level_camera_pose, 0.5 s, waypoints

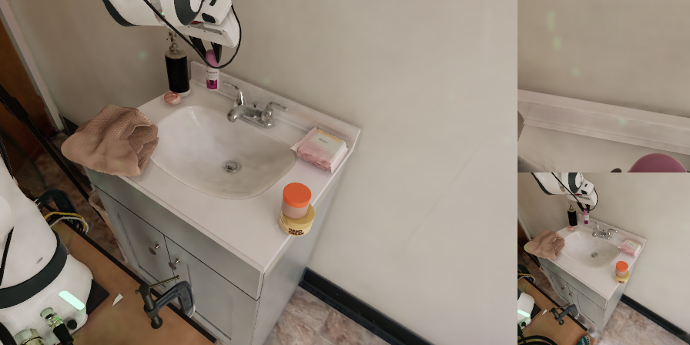R -106 377 847, 17 87 46, 92 3 -39, 36. Camera 534, 5 70 71, 100 -7 0
R474594462517587546592503461036

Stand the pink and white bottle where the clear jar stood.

R473585459518588544592500462025
